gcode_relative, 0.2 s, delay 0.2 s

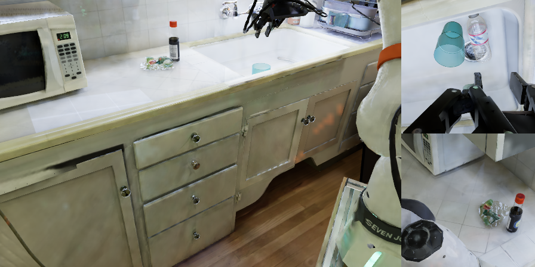R 507 -630 147, 32 -28 -91, 65 76 0, 40. Camera 107 510 484, 42 -71 -56, -86 -51 0

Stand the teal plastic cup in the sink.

M2
